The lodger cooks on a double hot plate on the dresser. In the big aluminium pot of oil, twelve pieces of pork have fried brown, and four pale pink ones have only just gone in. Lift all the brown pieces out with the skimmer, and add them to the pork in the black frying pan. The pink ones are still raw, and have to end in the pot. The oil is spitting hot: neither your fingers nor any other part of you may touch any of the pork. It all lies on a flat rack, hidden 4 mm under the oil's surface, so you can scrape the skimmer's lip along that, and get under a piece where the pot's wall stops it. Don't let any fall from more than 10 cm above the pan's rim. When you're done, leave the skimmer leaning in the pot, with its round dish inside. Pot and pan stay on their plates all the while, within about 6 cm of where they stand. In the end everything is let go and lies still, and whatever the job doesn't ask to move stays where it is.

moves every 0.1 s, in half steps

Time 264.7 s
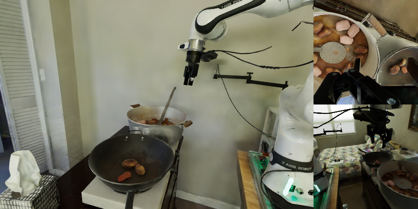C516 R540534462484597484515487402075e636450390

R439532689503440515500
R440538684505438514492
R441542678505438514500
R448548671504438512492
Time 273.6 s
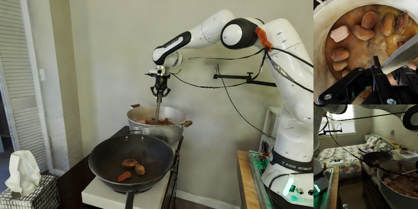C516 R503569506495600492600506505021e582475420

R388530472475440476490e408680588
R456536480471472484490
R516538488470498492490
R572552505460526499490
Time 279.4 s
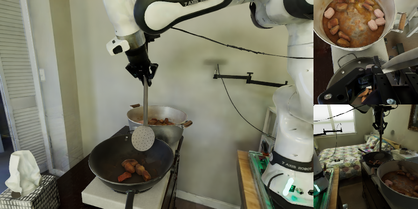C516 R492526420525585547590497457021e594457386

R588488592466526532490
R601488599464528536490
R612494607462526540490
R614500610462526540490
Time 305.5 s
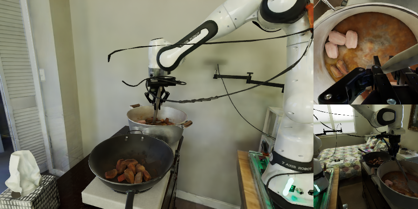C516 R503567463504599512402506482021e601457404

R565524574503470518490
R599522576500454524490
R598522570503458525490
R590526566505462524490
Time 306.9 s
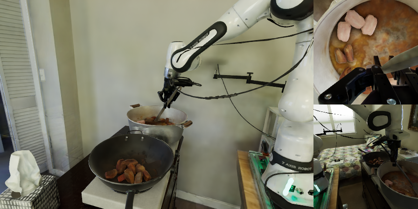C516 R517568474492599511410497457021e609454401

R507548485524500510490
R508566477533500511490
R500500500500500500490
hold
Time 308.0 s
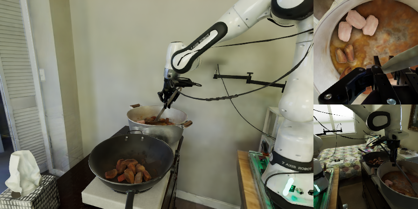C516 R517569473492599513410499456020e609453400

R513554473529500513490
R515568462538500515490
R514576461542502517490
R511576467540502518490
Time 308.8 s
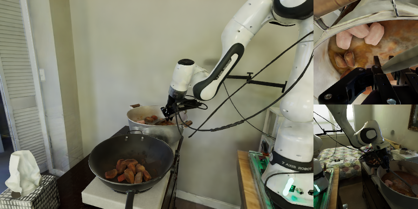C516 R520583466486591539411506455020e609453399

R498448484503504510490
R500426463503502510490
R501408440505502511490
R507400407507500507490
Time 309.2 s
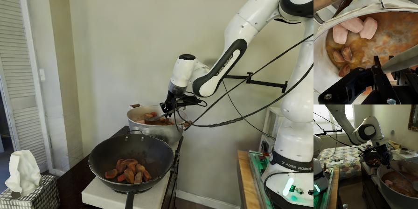C516 R517576463483590539410502457020e613452394

R513400377510500503490
R514404352508498501490
R516406341508498501490
R514410332507500503490
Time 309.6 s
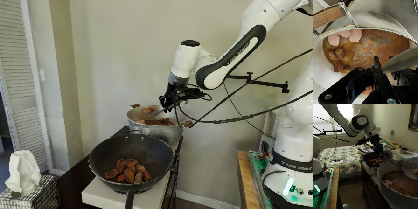C516 R515563443483589541410503456020e623450380

R513414330
R508418327503502500490
R504422327500504500490
R496424330496504498490
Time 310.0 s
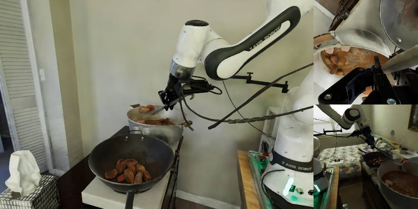C516 R514553420483590541411504455020e633450370

R485426333490504497490
R472430342485504496490
R464436348480504492490
R454442361472504488490e452490532
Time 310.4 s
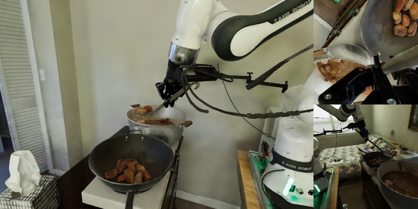C516 R512541392486593534411504454020e637451368

R444450368463506487490
R430456383450508482490
R422462399440512479490
R413466424431516476490
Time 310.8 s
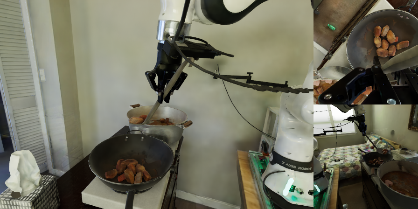C516 R506533375493599515410500455020e630450372

R407468446426518477490
R403474469425522475490
R402478487425526475490
R406482503429528477490
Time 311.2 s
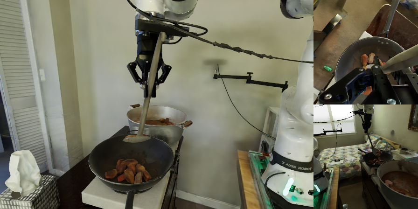C516 R494528368504596474405496468020e611451383

R410486516435528478490
R422490522444526481490
R434492521453524482490
R454494511469516488490
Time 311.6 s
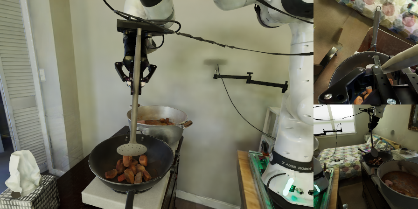C516 R484527372507585448402497481020e598455392

R472494503481510491490
R485494496491506494490
R494494492496506495490
R497496492496506495490
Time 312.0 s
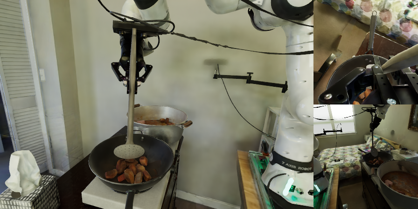C516 R481526373508582444402497482020e594457394

R498498494498506494490
R498500494498506494490
R498502497499504496490
R496502498
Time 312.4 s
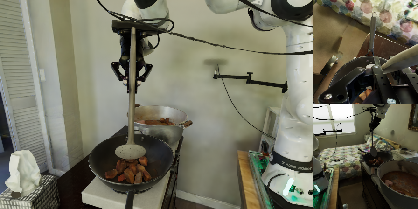C516 R481526372508582443401499484020e594457395

R496502498
hold
hold
hold
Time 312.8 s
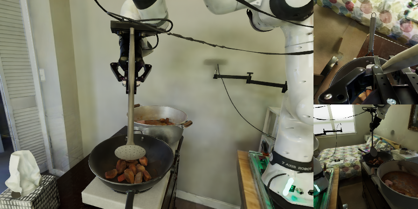C516 R481526372508581443401499485020e594458395

hold
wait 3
R501492512507504500490
R500482520514508499490
R500470537526512498490
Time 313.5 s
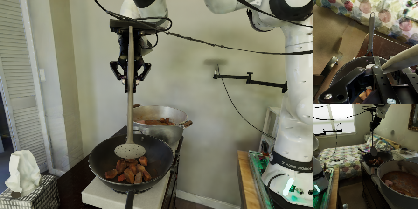C516 R480525373507582444401500487020e594458395

R501462553536516499490
R506458570543520498490
R509458580548522498490
R511468593549524496490
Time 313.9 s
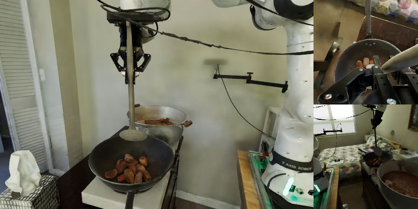C516 R479519382504591460400503497020e595457393

R511476603549526496490
R512496612549526496490
R511512618546526496490
R512534622542524497490
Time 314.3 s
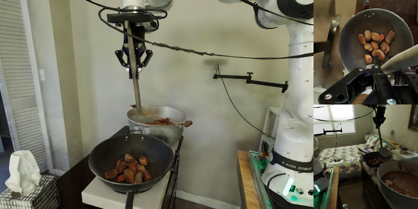C516 R480518397503598480401506511020e597456393

R509550625539522499490
R507572626534520503490
R509590625531518502490
R512606622526518501490
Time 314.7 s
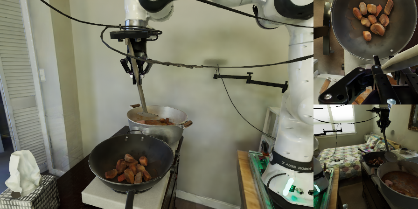C516 R481527414504600494403505523020e597456394

R515614620523516501490
R517618619521514502490
R517620616518512502490
R520616609517510503490
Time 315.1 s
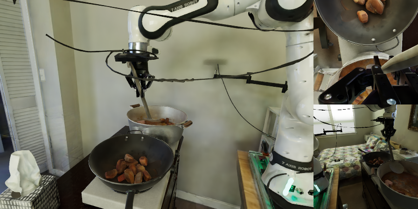C516 R483545430505600501406504533020e595458398

R519614602514508502490
R521604594512506503490
R523594587512506503490
R525578576511502505490
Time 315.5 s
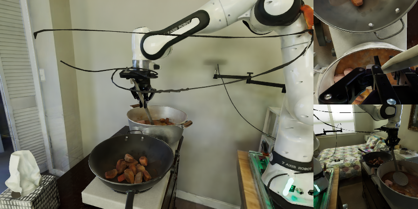C516 R486560443505600504408504539020e592460402

R526564567508498504490
R534538574508496504490
R542520586507494503490
R542510593506494501490
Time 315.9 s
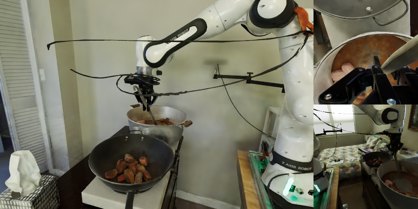C516 R489566452505600504409503542020e591461404

R537508596507494500490
R487512605504514492490
R446516606503530483490
R434518590502532482490e393596553
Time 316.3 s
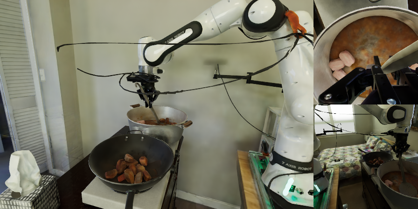C516 R490565466508600504414505551020e588464409

R469528567506510488490e434556528
R512532543511490495490
R573526516515464504490
R597516509517454507490
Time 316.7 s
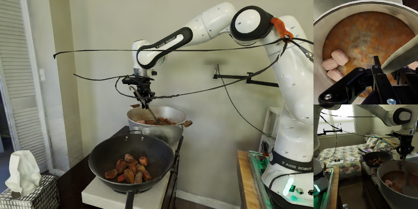C516 R487569470510599506414506551021e583469411

R645512499519436513490
R643506493518442512490
R649510501520442510490
R647516509521446509490
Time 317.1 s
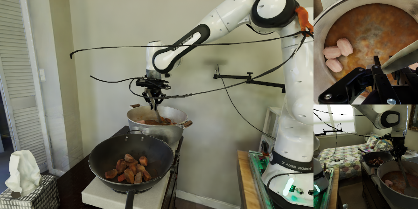C516 R500569468502599513405497531021e595460405

R572518522516480498490
R498516528509514489490
R431520552503544480490
R425522554502542479490
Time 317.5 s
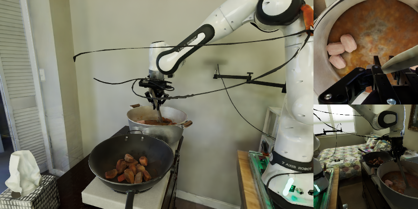C516 R500569469504599515407499537020e595459405

R405524571502550476490
R422524566503540480490
R449524552505526484490
R479524535509510489490
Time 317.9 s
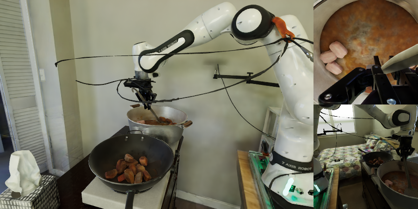C516 R488571473514598512416505555020e582469411

R527538493520480490490
R542534487521474492490
R576548455531454492490
R564558456536462489490
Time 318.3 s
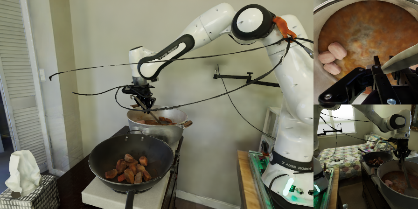C516 R489576469517596522412505547021e581469408

R553568457539470486490
R537544466533482488490
R522516476524488492490
R511478485513492498490
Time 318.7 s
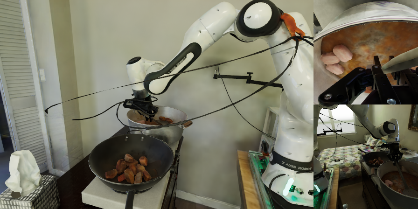C516 R493583462520591536409504541020e581468403

R506450488507494500490
R503428470504492499490
R500412446506492498490
R494404406505490496490
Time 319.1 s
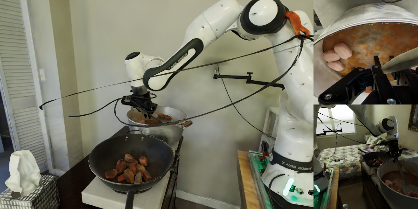C516 R491578459519590538409502541020e582466401

R489402375505490496490
R484404348502490496490
R483408337502490496490
R483410330502488496490
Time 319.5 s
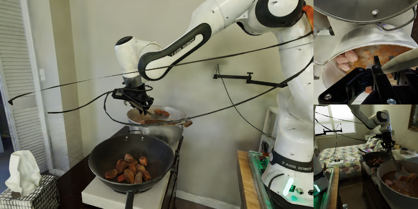C516 R485564435519589541407502537020e585462393

R482412325502488499490
R481414324500488500490
R481416324497490500490
R482420328493490500490
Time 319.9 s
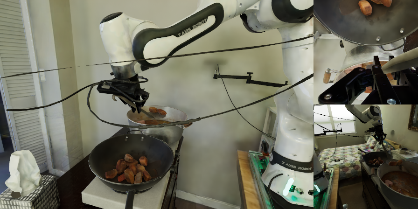C516 R481554410517590541406502534020e586461387

R481424334490490503490
R482428348484490505490
R483434357479492505490
R487440376470492507490
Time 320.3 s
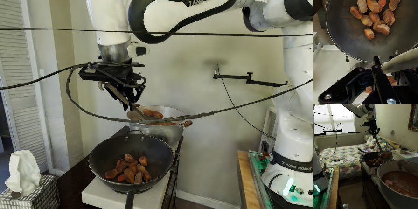C516 R478543384512593534405501530020e587460382

R490444391463492507490
R497446418451492511490
R504444438442490515490e559470509
R510444473434488521490
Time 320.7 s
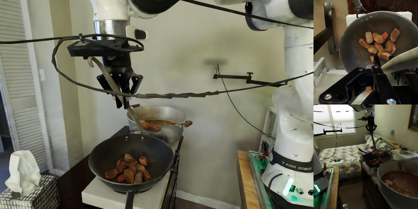C516 R476535365508599507405505530020e589459382

R516448501430488526490
R529460536433490526490
R538470556434492528490
R543482570441494528490
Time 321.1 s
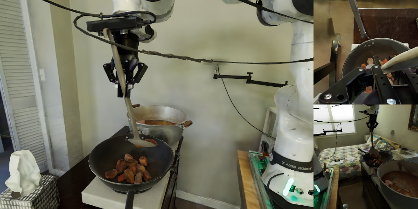C516 R477528367499595469404507526020e598455386

R545490576445496527490
R542496571456498524490
R537500565463498524490
R529502541478498518490
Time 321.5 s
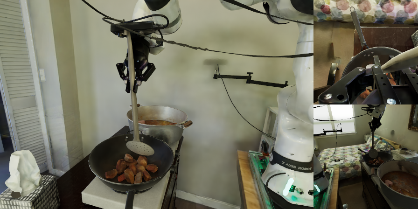C516 R480526377491584447403505525020e604453389

R524502520489498513490
R522500504497496510490
R520498498499496508490
R519498499500498507490
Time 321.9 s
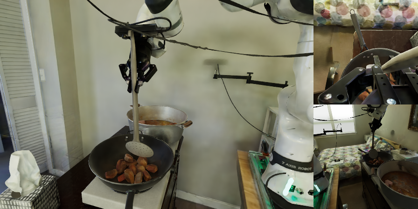C516 R481527379489582444403504524020e605453390

R518498502500498507490
R515500504502498506490
R509500506
R501502509
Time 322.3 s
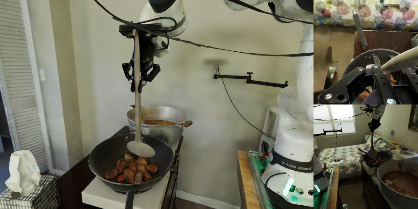C516 R484526378489582444403502523020e608452389

R497504507
R494504505
R494502502
R496500501
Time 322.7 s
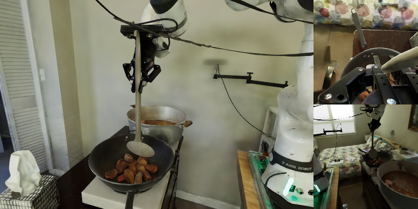C516 R484526379487582445403501523020e608452389

R494500499
R494500499
R494500499
R496500501
R496500501
R496500501
R496500501
R496500501
R487488509503506498490
R481476518508512497490
R470462537514522495490
R465454555520530490490
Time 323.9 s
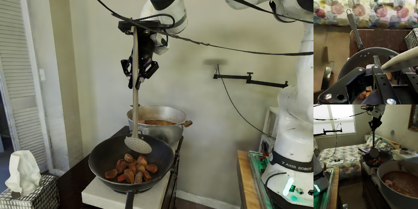C516 R481523381484583447404500528020e608452389

R458450575527538486490
R451452590529544482490
R444460607529548479490
R439470618531550478490
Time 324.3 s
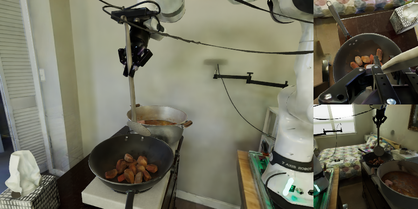C516 R474515393480590462412500547020e605453390

R440490632528550475490
R441504641527550473490
R446526650526548471490
R448542656526548471490
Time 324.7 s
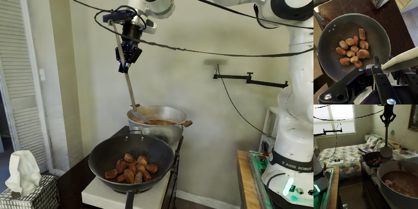C516 R466515413481596479426500567020e594457394

R453566660525544470490
R455580660523542471490
R460598660520538473490
R463608657518536474490
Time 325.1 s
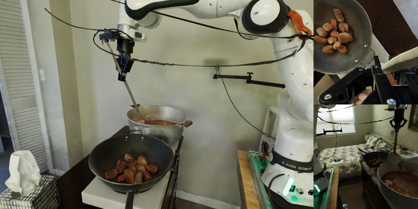C516 R460526433489599490439501579020e582466400

R473616650518532477490
R479620641518530477490
R488618627515526479490
R493614616513524481490
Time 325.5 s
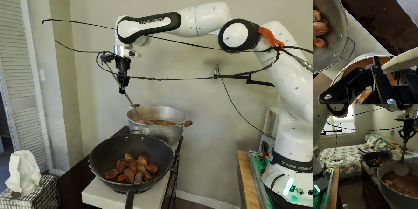C516 R457548456498600498451501587020e569481408

R504604598512520482490
R513596587513516483490
R524578561511512485490
R533562543511508487490
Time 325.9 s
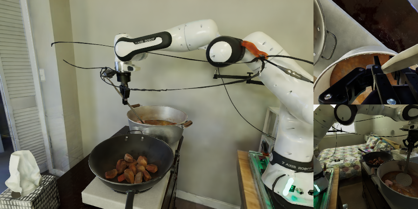C516 R458564468504600500457502590021e563491413

R553534533510506490490
R573516533508504494490
R597504536506504495490
R616494535505502496490
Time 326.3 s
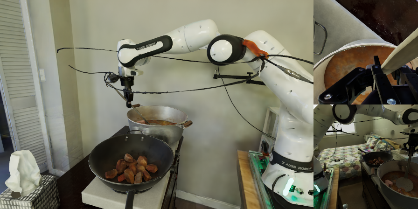C516 R464568473505600503459500591021e565489413

R615490540501506494490
R606490544499510491490
R580496573491526487490
R557506592487538485490
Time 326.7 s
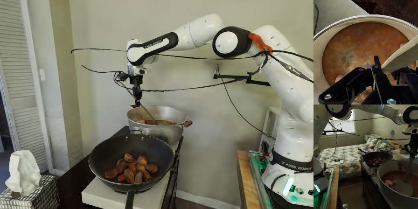C516 R476567482508600500467503594021e570484415

R537512582487536485490
R528516539496516488490
R535522490506494488490
R551520441515472489490
